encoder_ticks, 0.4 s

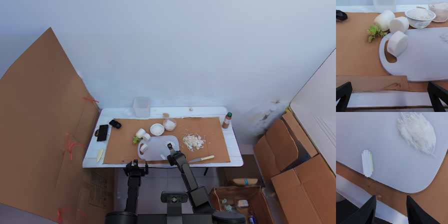R joints -21 -5 21 -89 -3 7 77, 482 -5 64, 49 24 -84, 50 -87 4, 38. L joints -5 -6 0 104 4 0 -32, 440 229 67, 93 0 -38, -1 -100 -2, 99. Camera -74 16 1183, 66 1 -75, 0 -100 -1
1814,1992,2290,1039,2009,2133,2921,38,1995,1983,2050,3232,2095,2053,1690,99

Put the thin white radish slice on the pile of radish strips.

1745,1981,2357,1118,1954,2108,2958,39,1995,1983,2050,3232,2095,2053,1690,99
